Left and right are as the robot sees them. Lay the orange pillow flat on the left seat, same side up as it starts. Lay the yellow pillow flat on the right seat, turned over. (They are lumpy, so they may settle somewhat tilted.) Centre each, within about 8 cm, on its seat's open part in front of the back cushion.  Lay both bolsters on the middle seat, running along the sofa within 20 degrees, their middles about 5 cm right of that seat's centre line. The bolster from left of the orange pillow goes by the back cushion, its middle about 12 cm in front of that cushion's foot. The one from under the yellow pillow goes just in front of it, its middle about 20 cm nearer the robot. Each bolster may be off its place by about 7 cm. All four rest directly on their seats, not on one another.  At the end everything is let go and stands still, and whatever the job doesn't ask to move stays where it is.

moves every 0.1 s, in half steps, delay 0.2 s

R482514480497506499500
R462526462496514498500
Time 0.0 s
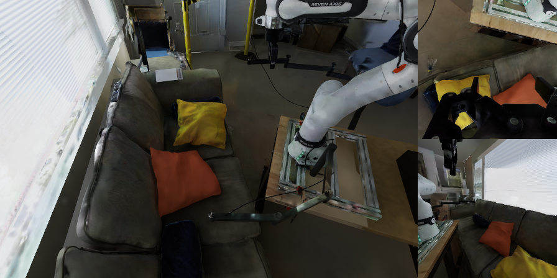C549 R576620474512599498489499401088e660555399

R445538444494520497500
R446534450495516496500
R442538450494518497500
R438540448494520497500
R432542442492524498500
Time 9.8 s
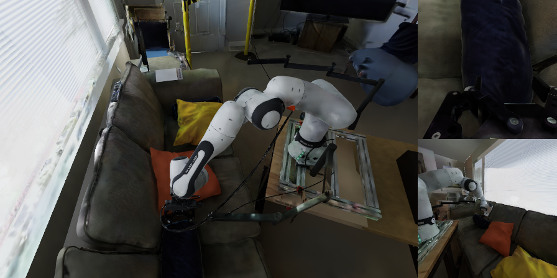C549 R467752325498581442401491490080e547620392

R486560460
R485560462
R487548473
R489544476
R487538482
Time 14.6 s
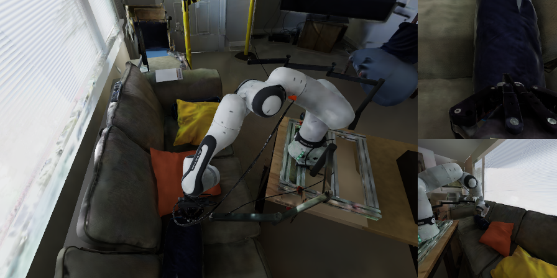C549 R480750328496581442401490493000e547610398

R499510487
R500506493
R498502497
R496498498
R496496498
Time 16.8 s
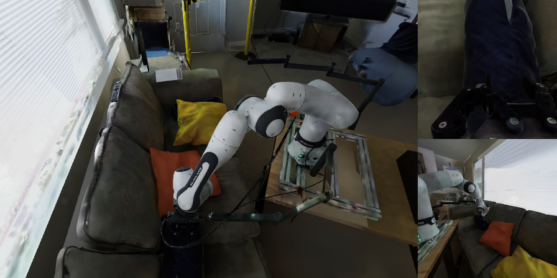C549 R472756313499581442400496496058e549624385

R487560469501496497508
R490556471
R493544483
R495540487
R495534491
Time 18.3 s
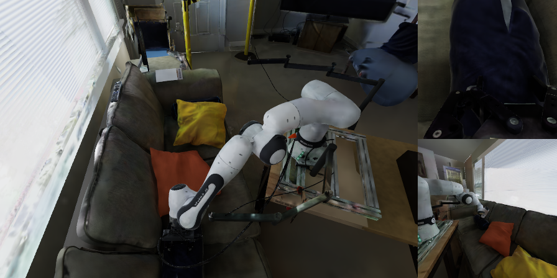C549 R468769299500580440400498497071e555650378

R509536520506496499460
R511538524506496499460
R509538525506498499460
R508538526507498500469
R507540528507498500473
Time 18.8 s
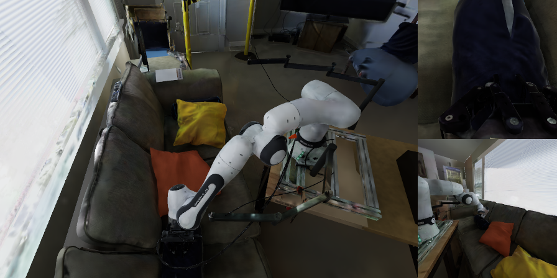C549 R468768297501579439400499496029e555651377

R508540526507498500473
R508540526507498500473
R508540526507498500490
R508540526507498500490
R508540526507498500490
R508540526507498500490
R508540526507498500490
R508540526507498500490
R508540526507498500490
R508540526507498500490
R508540526507498500490
R508540526507498500490
R508540526507498500490
R508540526507498500490
R507520521507498500490
R507502517507498500490
R508478514507498500490
R510458513507498500490
R523432528506498499490
R537404544505498497490
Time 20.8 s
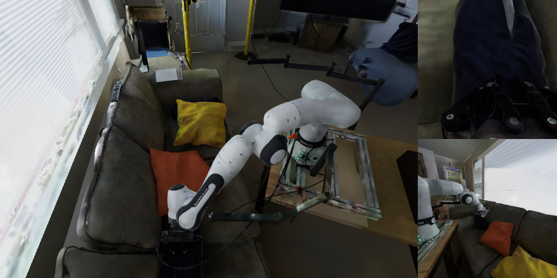C549 R468767297501580440400498496027e555648377

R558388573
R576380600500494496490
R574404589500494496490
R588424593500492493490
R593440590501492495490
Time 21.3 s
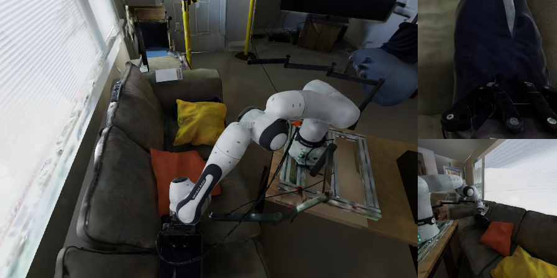C549 R469755304498581442400496498026e551630380

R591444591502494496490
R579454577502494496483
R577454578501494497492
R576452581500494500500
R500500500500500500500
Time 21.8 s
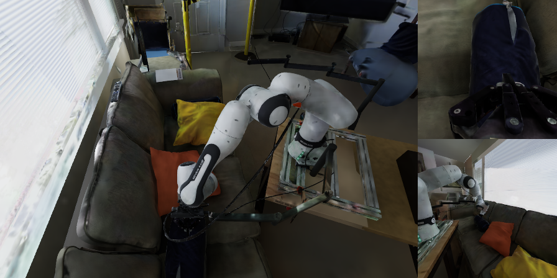C549 R479747317500581442400498498001e549611389

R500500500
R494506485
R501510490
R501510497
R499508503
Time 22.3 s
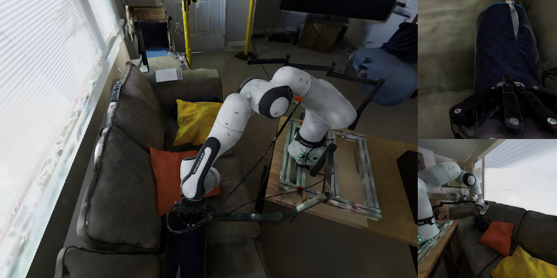C549 R481745321499581442400498498000e550607392

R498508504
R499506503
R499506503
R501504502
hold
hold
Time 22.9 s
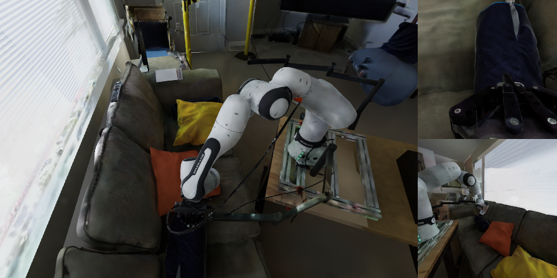C549 R481745321499581442400498499000e549607392

hold
hold
R484524500502500499540
R468548500504500500540
R461560500504500500540
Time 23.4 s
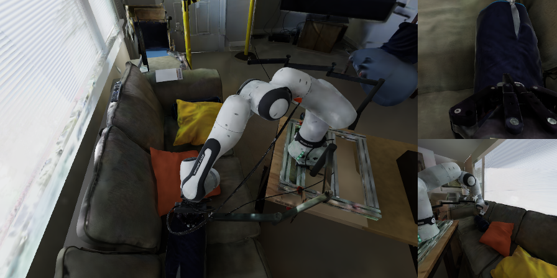C549 R481746321500582442400498498002e549609392

R459576489503500498540
R459586480503500498540
R464572477502500499540
R470568469500500500540
R477560465500500500533
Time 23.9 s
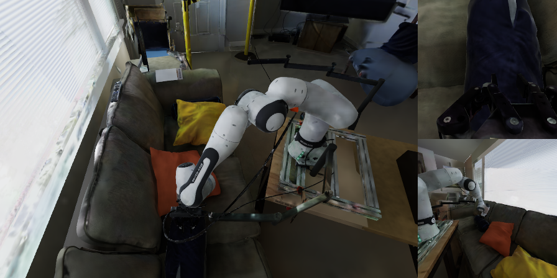C549 R476755321500584445400499498037e548617388

R483554466497500499525
R485540474497500499516
R487534477497500499508
R489528481
R490524483
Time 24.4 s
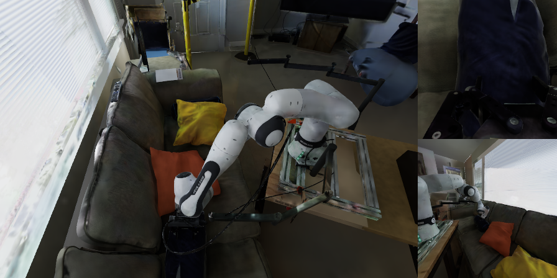C549 R473766316500585447400499498079e549631383

R493522483
R494520485
R498522488
R500526488
R503530489
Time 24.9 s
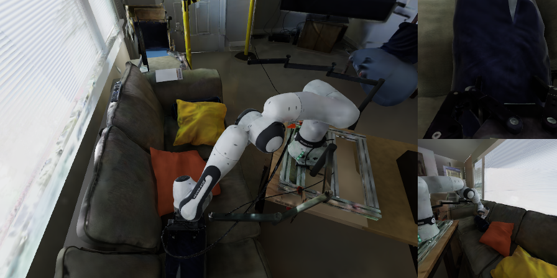C549 R472770313500584446400499498079e551637382

R504528491500500500460
R505526493500500500460
R504526495500500500460
R502530499501502502460
R502532503502502503460
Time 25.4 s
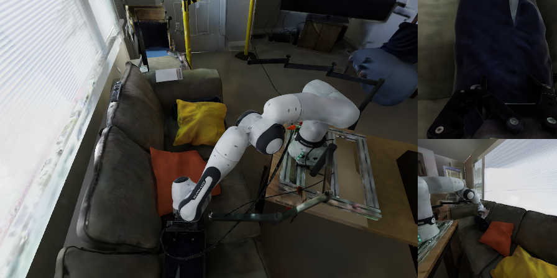C549 R471770311501584445400500498062e551639381

R502536508503502505460
R502536511505502504460
R507540512504502502469
R510542513504500502474
R510542513504500502474
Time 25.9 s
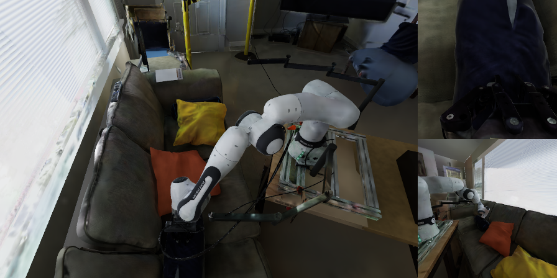C549 R470768310501583444400500498026e551639381

R511542512504500502474
R511542512
R511542512
R511542512
R511542512
R511542512
R511542512
R511542512
R511542512
R511542512
R511542512
R511542512
R511542512
R512528509
R513514506
R514502504
R514488501
R514490501
R514494501
R513494502
R514494504
R512494505
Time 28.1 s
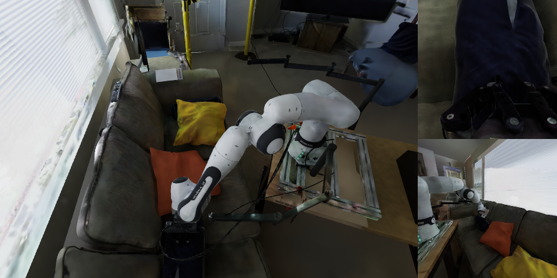C549 R470768310501583445400500498026e551638381

R512494505
R512494505
R511494503
R508496502
R505496501
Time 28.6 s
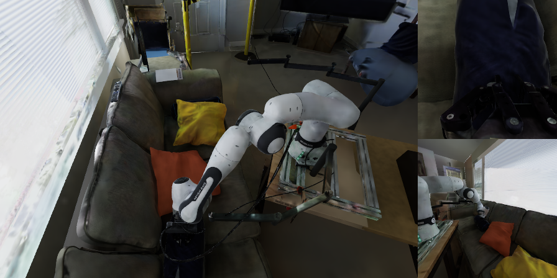C549 R471767310500584446400499498026e551637380

R500496500
R496496500
R495496499
R493496500
R493496500
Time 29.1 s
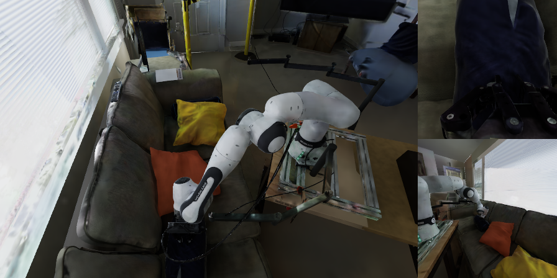C549 R473768310501585447400499498026e551635380

R493496500
R495496499
R495496499
R495496499
R496496498
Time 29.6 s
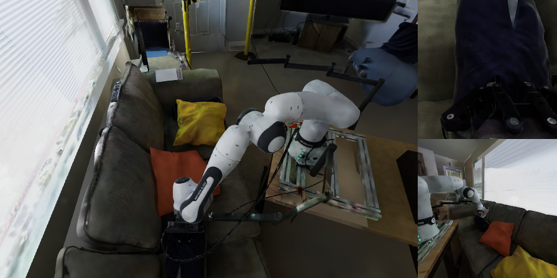C549 R473767310500584446400499498026e551635380

R498496497
R499498494
R499498494
R499498494
R500498496
R501500495
hold
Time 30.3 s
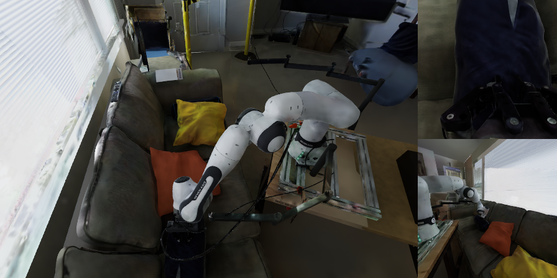C549 R472767310500584446400499498026e551635380

hold
hold
hold
hold
hold
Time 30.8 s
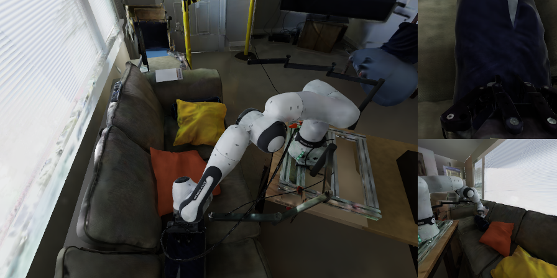C549 R472767310500584446400499498026e551635381

R520498507
R542492513
R568492523
R591488533503502501490
R584488535
R595488540
R600486546
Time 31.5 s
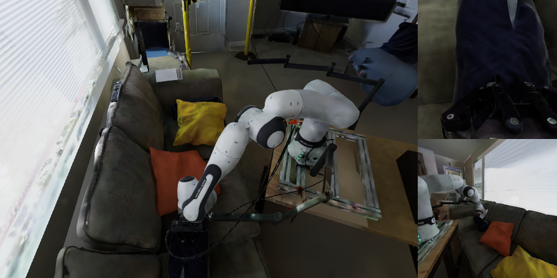C549 R478767310500583444400499499026e550631382

R592486544
R598486550
R600486553506500499490
R591484549507500500490
R594484555507498500490
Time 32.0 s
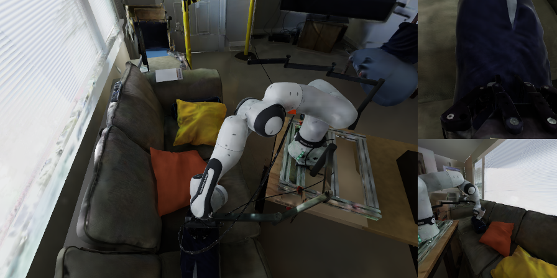C549 R492767314500583444400500500026e548624388

R597484557507498500490
R585484552505498501490
R588484558505496501490
R589486559505496501490
R581490553505496501490
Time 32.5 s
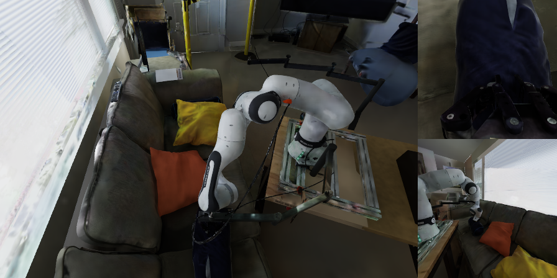C549 R507767321499583445400500502026e546621399

R585496552505496501490
R591498554505496501490
R581500546505496501490
R582500550
R579498554503494501490
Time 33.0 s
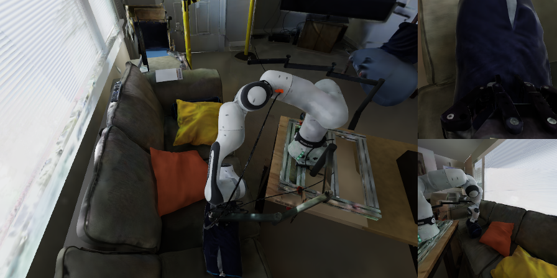C549 R518766329499585447400499501026e544623413

R569496548504494502490e517536590
R569494555504492502490
R567490561504490502490
R560488556504492502490
R555488568504490502490
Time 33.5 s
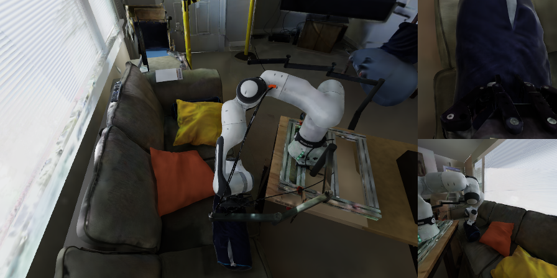C549 R532767340501585448400500499026e547632433

R554490578505488504490e518468556
R546490573505488504490
R545488583506486503490
R544482588505486501490
R537478576504486500490
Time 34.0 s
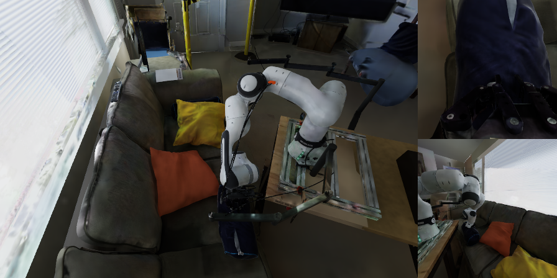C549 R539768352502586449400500495026e550631443

R535478586505482501490
R534480591504480502490
R532480581504480502490
R532480588504480502490
R530482593504480502490
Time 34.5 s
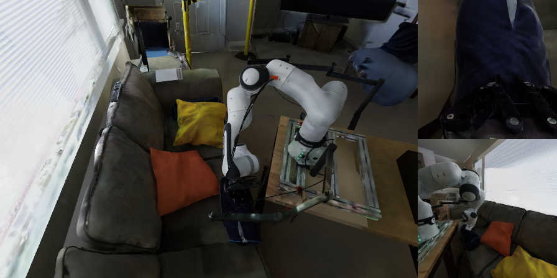C549 R543768365505587451400500491026e552625447

R527482584504482502490
R524482590504482502490
R521482594504480502490
R520484583504482502490
R515484591505482501490
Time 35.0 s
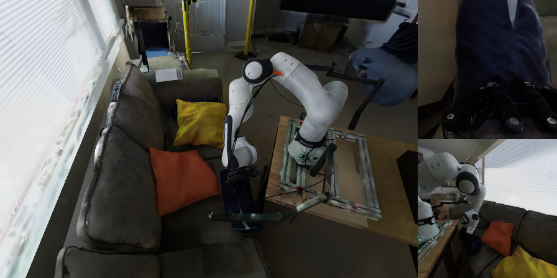C549 R545768381508588453401500483026e555615450

R512486597506482503490
R512486585505482501490
R509488592505482501490
R505488594507482500490
R504490583505482501490
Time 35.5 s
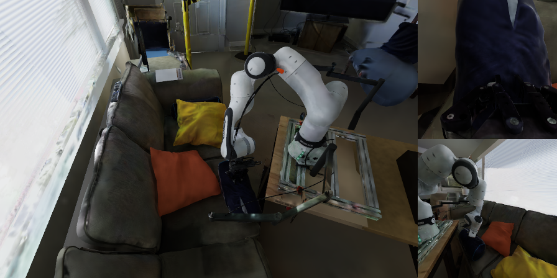C549 R545768395510588454402499478026e557608451

R500492576505482501490
R501494566505484501490
R502496559507484500490
R502498552507486500490
R503498537507486500490
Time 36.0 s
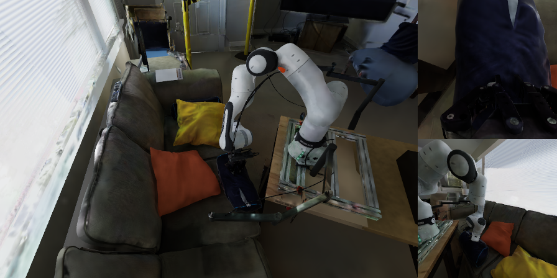C549 R544768409511589455404499473026e559603452

R504502535505488501490
R503504533505488501490
R504506535505488501490
R503508537505488501490
R502510540505490501490
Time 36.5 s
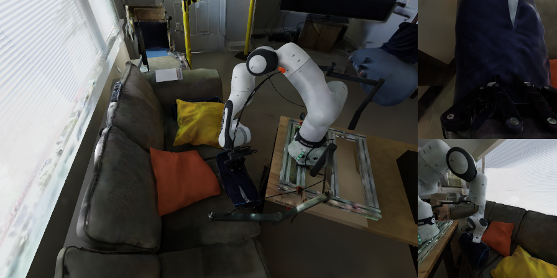C549 R544768414513589456404499471026e559602451

R501512541507490500490
R501512541507490500490
R500512537507490500490
R502512531507490500490
R503512529507490500490
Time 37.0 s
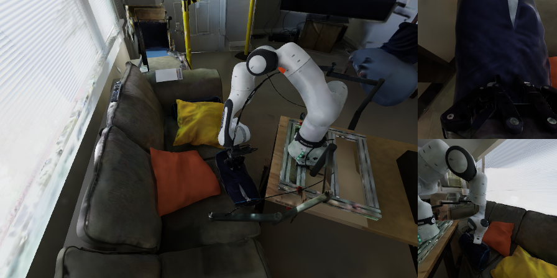C549 R544768417513588455405499470026e559602452

R502510527507492500490
R502510527507492500490
R502510527508492502490
R502510527508492502490
R502510527508492502490
R502510527508492502536
R502510527508492502536
R502510527508492502536
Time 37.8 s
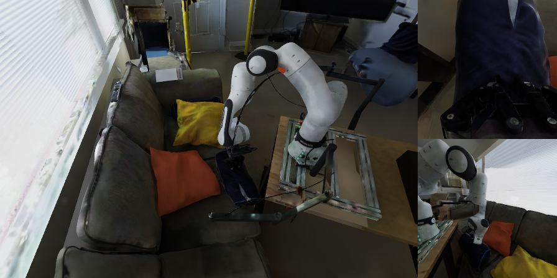C549 R543768417514588455405499469026e559602451

R505510520507494500527
R508508514504494500519
R507506505504494500511
R506504499
R504502495
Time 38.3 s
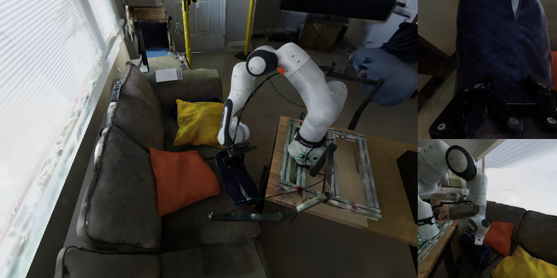C549 R543769421514589458406499467060e559602451

R505502497
R505502497
R505500497
R505500497
R505500497
